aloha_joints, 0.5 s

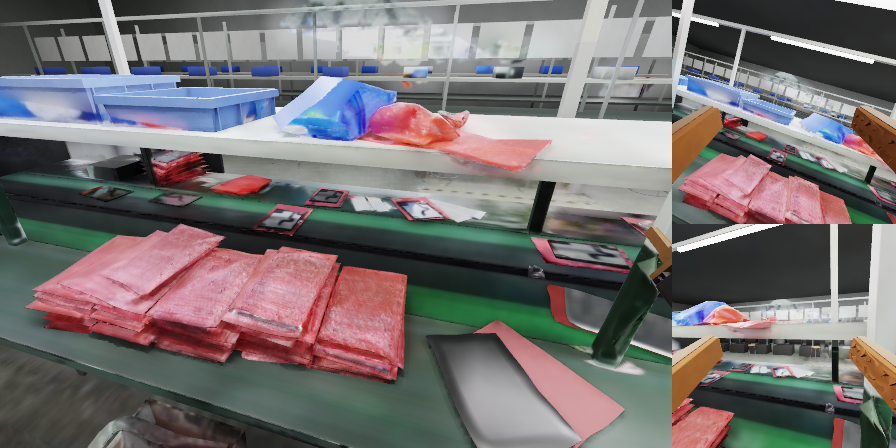R joints 119 -85 67 142 -28 -60 -157, 441 -439 442, 94 -3 33, -3 -100 -2, 72. L joints -157 -6 44 -143 91 -93 113, 226 493 651, 96 -2 28, -10 -95 30, 72. Base. Head 0 27. Camera 95 -2 634, 90 0 -44, 0 -100 0
[-2.739, -0.102, 0.765, -2.495, 1.592, -1.623, 1.970, 1.00, 2.073, -1.483, 1.176, 2.482, -0.493, -1.041, -2.748, 1.00, 0.000, 0.000, 0.000, 0.000, 0.463]

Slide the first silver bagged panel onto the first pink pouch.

[-2.739, -0.102, 0.765, -2.495, 1.592, -1.623, 1.970, 1.00, 2.072, -1.483, 1.176, 2.482, -0.493, -1.041, -2.748, 1.00, 0.025, -0.002, 0.016, 0.000, 0.463]
